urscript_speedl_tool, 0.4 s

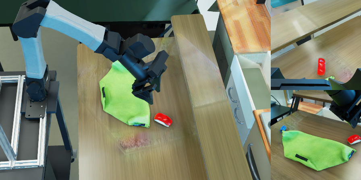R 60 1044 796, 66 69 -31, -43 1 -90, 55. Camera 1148, 0 79 62, 100 0 0

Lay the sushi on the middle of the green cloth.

speedl(in_tool([-0.005, 0.004, 0.024, -0.05, -0.02, 0.04]), a=5)
rq_move(65)
